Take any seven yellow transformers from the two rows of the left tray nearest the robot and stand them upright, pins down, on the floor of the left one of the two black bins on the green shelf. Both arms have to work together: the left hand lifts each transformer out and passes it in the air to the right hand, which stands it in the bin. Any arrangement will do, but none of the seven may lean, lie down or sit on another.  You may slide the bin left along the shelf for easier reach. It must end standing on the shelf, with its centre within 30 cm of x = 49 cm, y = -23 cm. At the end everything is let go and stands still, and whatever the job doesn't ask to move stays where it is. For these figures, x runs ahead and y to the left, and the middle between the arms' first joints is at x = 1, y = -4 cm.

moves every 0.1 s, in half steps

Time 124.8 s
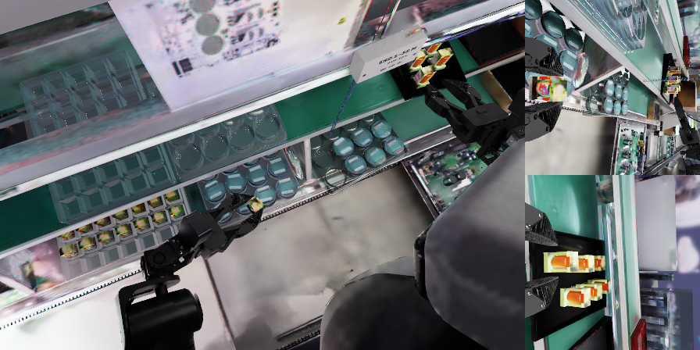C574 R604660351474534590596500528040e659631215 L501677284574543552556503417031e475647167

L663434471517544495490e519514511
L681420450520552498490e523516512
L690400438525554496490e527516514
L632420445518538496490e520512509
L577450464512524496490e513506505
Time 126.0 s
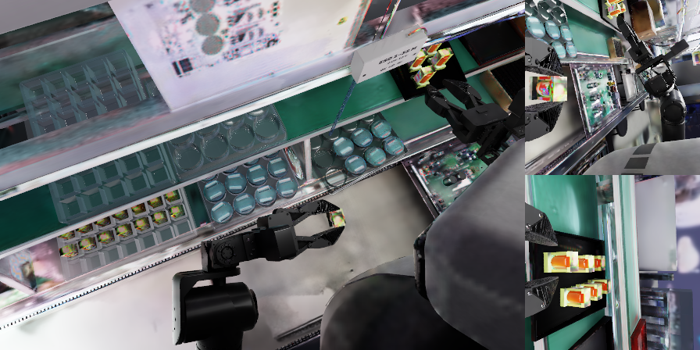C574 R604660351473534590596500529040e660630216 L539657271590535526521518404031e480651169

R447486488504478495500e522484516
R395478467508454488500e542468532
R350478434510432484500e555454549
R322488392509416482500e560444564
R316500348507406479500e559436578
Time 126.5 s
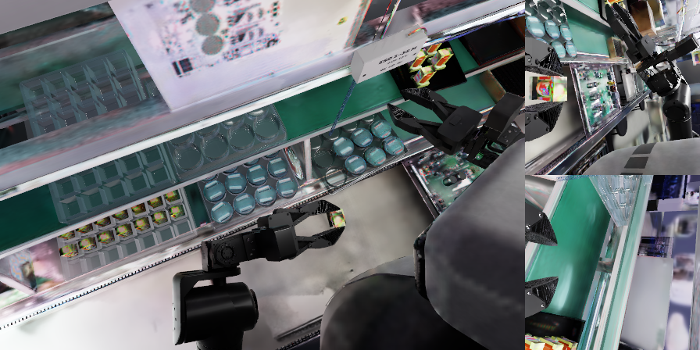C574 R571655334434534567566485573040e670621227 L539657271590535525520517404031e480651169

R332516304503400480500e552432586
R365526276498400480500e542434589
R409530272496408482500e529440587
R448526293495420483500e519450577
R479520333496438488500e510462561
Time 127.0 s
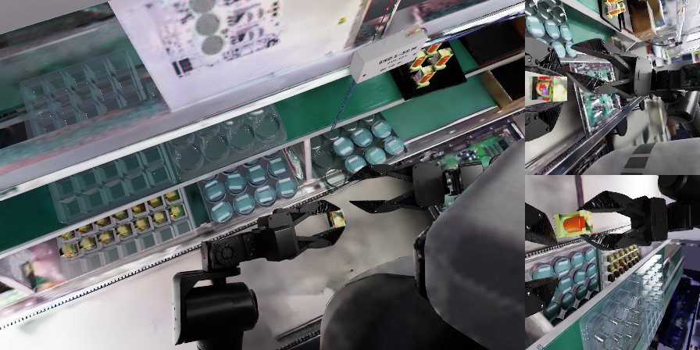C574 R545660282412547501491481598040e679607247 L539657271590535525520517404031e480651169

R494512398498462495500e504476537
R498506457497484497500e501490515
R501504490
hold
hold
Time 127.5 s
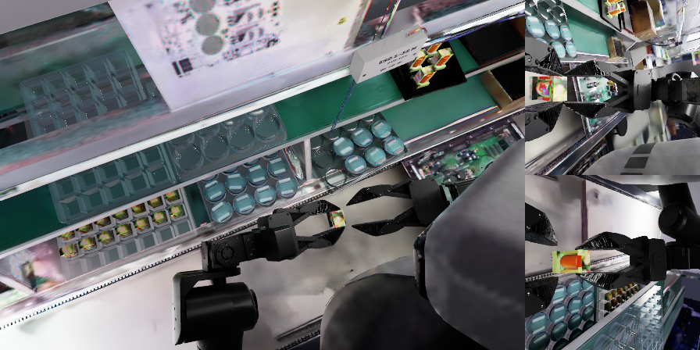C574 R545662273413549490479483596040e679605252 L539657271590535525520517404031e480651169

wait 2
R490504499 L508502501501498498490
R480510497 L515506501499498497490
R478514496 L518502502
R482514498 L516500503
R490508499500500500478 L509498503
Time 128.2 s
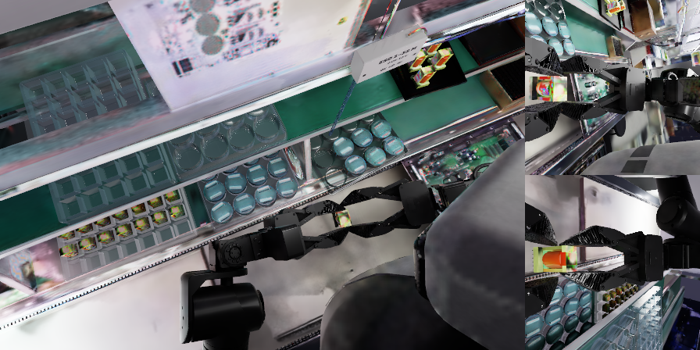C574 R540663272413548490479482596038e678606260 L543658271591534525521516404031e482651169

R498504499500500500478 L503498503
R501504503500500500483
R501502503500500500488
R501502503501502498488
R501502503501502498488
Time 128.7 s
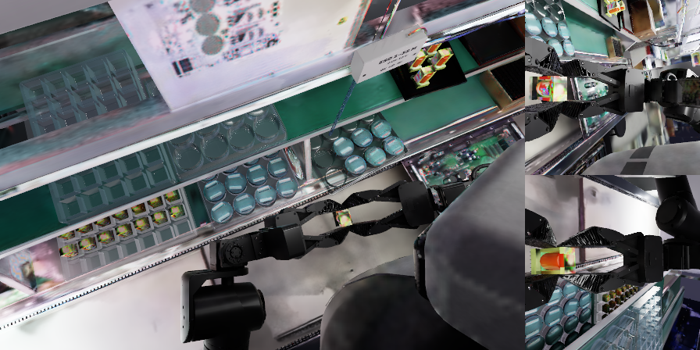C574 R540663272413548490479483596031e678606260 L543658271590534526521517404031e482651169

L500498500501500498514
L500496500501500498512
Re500490513 L494490498500498500510
Re499490515 L489488496
L489486494
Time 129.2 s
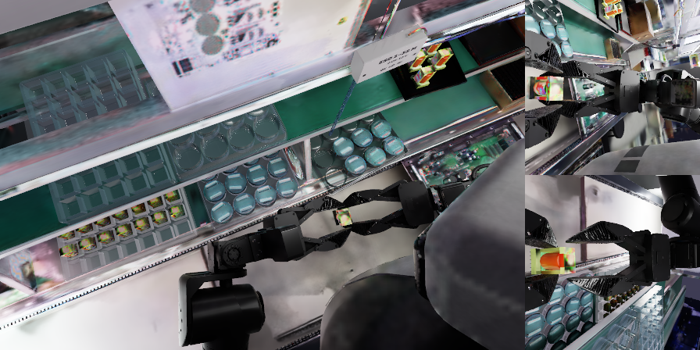C574 R540664272413549491480482596031e678605262 L542655271590533527522517404041e482651169

L491488495
L491488495
L491490495
L493492495
R500494500 L493486495
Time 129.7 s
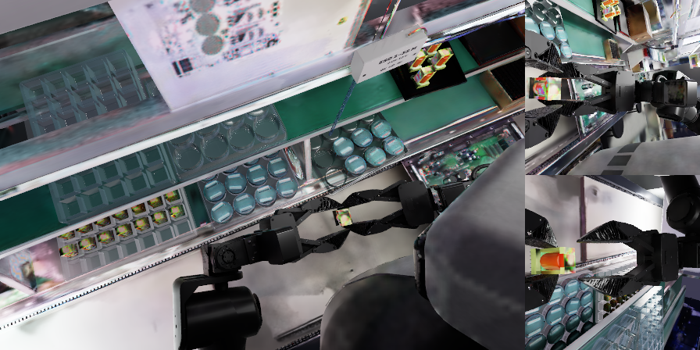C574 R540664272413549491480483596031e678605262 L541653270590533527522517404041e481651169

R500486500e500486511 L493478495
R499482497e501484509 L491472497
R499486497 L492476497
R501494498 L496488499
R500498500
